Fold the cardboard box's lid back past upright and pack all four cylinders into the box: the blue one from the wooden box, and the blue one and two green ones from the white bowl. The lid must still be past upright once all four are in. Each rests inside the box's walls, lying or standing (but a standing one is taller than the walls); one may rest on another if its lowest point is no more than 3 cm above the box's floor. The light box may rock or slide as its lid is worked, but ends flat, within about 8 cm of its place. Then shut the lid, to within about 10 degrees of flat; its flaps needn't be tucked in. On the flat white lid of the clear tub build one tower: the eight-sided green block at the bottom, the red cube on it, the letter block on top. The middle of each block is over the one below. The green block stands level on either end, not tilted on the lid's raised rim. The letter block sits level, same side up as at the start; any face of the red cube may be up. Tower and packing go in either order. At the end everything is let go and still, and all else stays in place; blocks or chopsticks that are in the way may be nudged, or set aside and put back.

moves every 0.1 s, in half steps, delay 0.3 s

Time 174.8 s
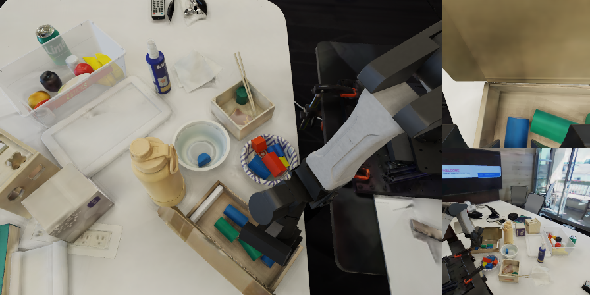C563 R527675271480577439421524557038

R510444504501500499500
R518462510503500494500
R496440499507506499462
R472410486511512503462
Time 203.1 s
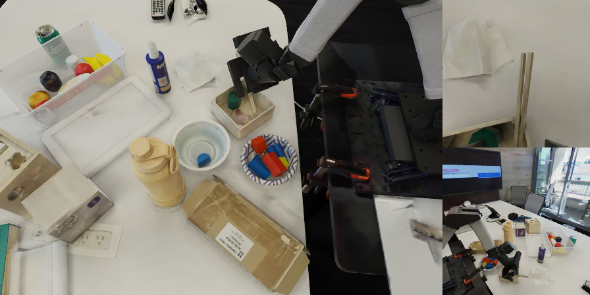C563 R521668386465576555590509543074

R462470487514520506508
R466474497517524506500
R470478499517524506500
R473480496520524506500
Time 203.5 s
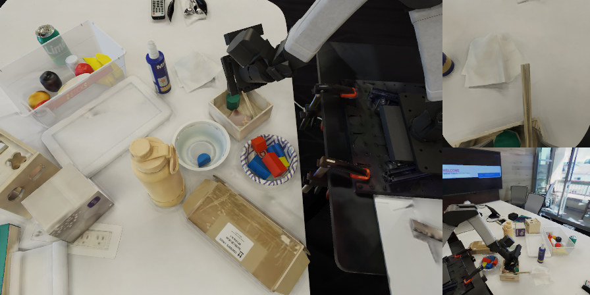C563 R514662383464572559590510543053

R470476496521524507500
R477484500517518506500
R483490506511512506500
R490494510507508504500
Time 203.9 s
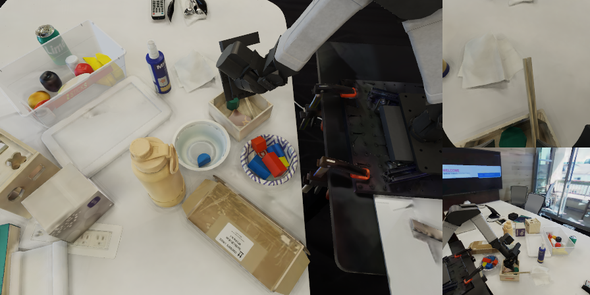C563 R513663380472570566594505534052

R490494510506504503500
R486492509506504503500
R486490506506502503500
R486492506506502503500
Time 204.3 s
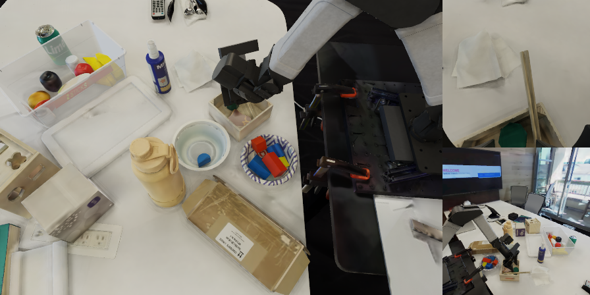C563 R513666378476568570595502530052

R487492507506502503500
R484490507504502504500
R482484507506502506500
R482484507506502506500
